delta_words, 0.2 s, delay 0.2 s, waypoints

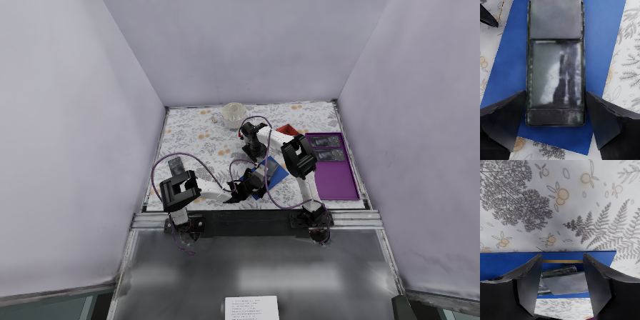R 45 924 515, -7 99 11, 78 -2 63, 51. L 37 927 372, 48 59 64, 80 0 -60, 76. Camera 952, -5 87 48, 100 6 0

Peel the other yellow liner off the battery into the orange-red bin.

R right 10 up 40 away 10 tipaway 0 close 4 L tipaway 0 close 19
